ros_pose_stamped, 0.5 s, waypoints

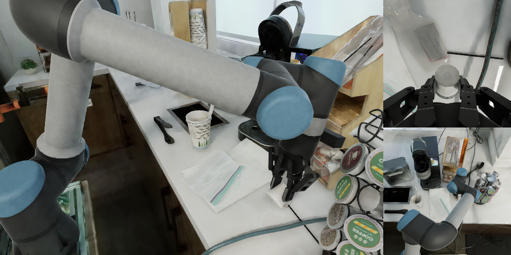R 554 -238 66, -27 -2 -96, -6 -100 3, 32. Camera 208 -551 488, 34 81 -48, 90 -42 -8
pose: {position: {x: 0.5535, y: -0.2383, z: 0.0663}, orientation: {x: 0.990, y: -0.033, z: -0.136, w: 0.013}}
gripper: {position: 0.0323}

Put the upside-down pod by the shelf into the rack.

pose: {position: {x: 0.5319, y: -0.2292, z: 0.0612}, orientation: {x: 0.974, y: -0.008, z: -0.225, w: 0.004}}
gripper: {position: 0.0000}
